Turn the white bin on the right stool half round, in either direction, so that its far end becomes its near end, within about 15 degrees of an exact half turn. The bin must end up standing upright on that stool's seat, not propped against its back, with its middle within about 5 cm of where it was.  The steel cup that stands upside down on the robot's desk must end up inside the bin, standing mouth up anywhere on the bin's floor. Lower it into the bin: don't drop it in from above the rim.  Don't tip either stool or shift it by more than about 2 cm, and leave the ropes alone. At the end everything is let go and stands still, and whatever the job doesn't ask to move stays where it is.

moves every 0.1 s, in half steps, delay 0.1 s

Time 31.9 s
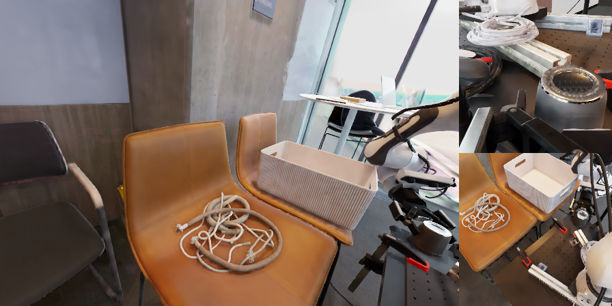C524 R654591340479521404402499521085e660481337

hold
hold
hold
R502502502500498500460
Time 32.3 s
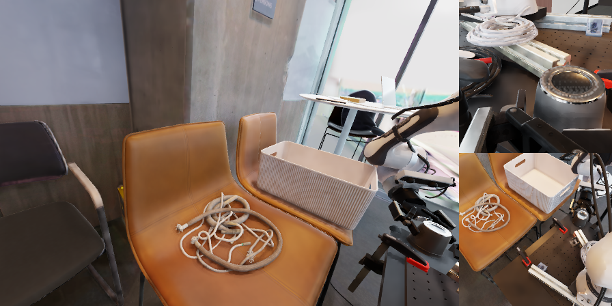C524 R654591340479521404402500521085e660481337

R502502502500498500460
R502502502500498500460
R502502502500498500460
R502502502500498500460
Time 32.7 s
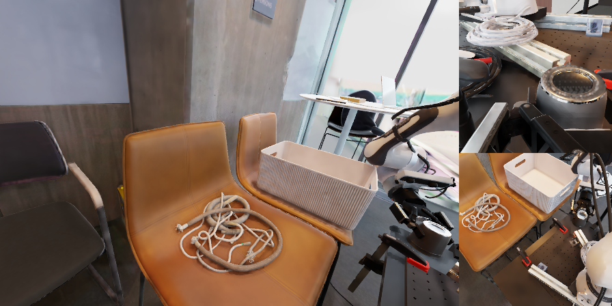C524 R654591340479521404402500521066e660481337

R502502502500498500460
R502502502500498500460
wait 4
R500484500514500497490
R498466500526500495490
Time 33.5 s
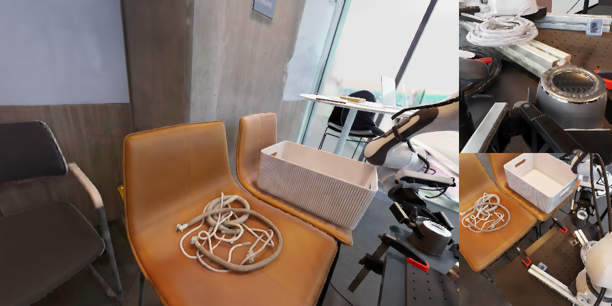C524 R654591340479521405402500521066e660480336

R494464501541502492490
R491462498551504488490
R488462488553506488490
R485464476553508488490
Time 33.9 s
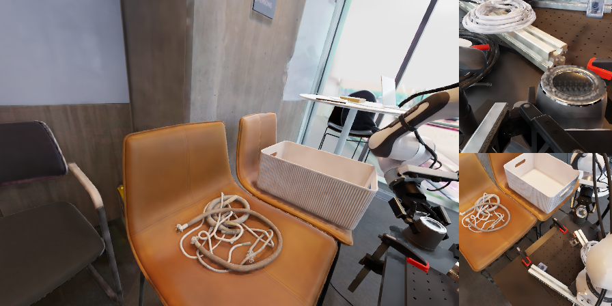C524 R653591343481536409402500521066e658471334

R482468469551510488490
R479472465551512488490
R477476466551512488490
R477478466551512488490
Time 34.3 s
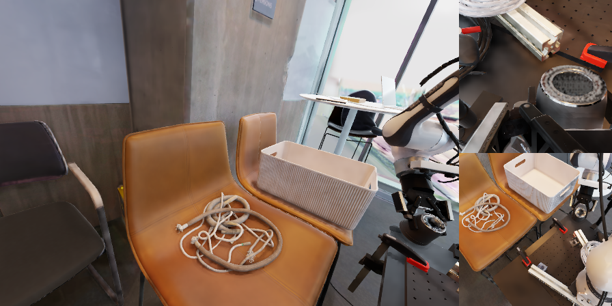C524 R652589345483561422402500521066e656453324

R478478468551510488490
R480480469551510488490
R482482471553510488490
R485486472553510488490
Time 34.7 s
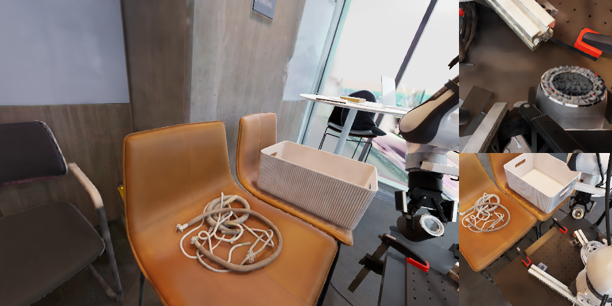C524 R648589345487582444403501523066e653438310

R489488474553508488490
R491490473551508488490
R495492476551506488490
R500494478551506488490
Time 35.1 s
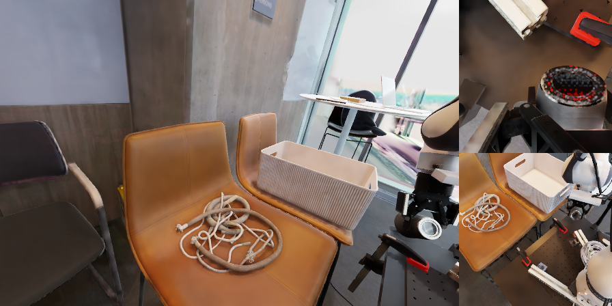C524 R646590345493595469403501525066e652431300

R504498481551504488490
R506502480551504488490
R509508482546502487490
R509510482541502488490
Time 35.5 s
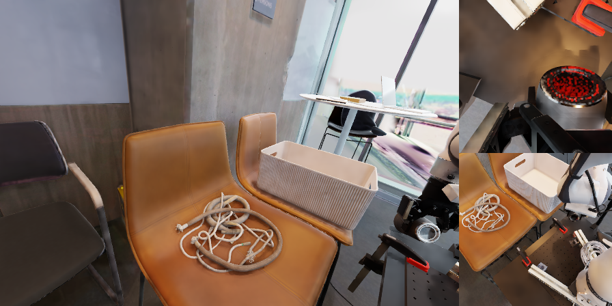C524 R646592346499600496404500526066e650428295

R509510484535502489490
R512516490531502490490
R515520493529502490490
R517522495529502490490
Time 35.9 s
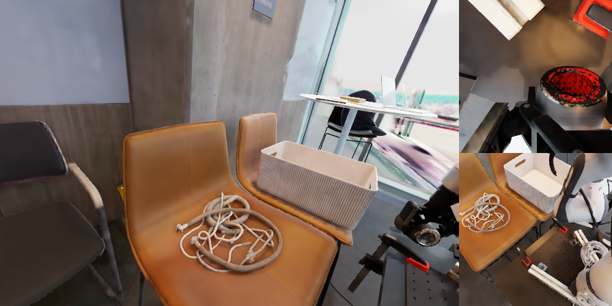C524 R645593345504599515404499526066e645430297

R517522493523502492490
R512518490513502493490
R510512490505504495490
R509504492
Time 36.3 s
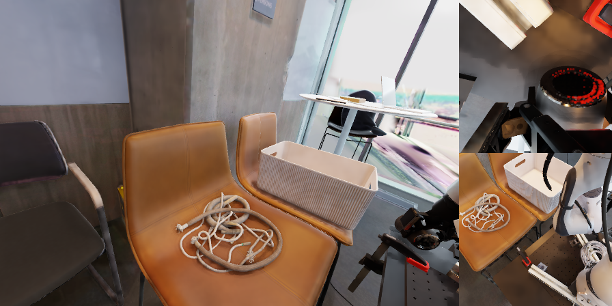C524 R646595345507596526403500526066e639435302

R507498497
R508498498
R507498497
R505500495
